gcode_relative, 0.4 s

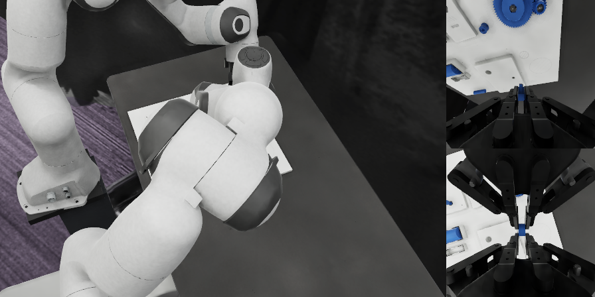R 478 147 119, 7 19 -98, 94 -34 1, 11. L 491 183 118, -20 -56 -81, 94 -33 0, 11. Camera 86 -585 1140, 24 54 -80, 91 -41 0

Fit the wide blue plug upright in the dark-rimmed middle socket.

T1 G91 G1 X0.0 Y0.0 Z0.0 A0.0 B0.0 C0.0 S39.9
T2 G91 G1 X0.0 Y0.0 Z0.0 A0.0 B-0.1 C-0.1 S0.0
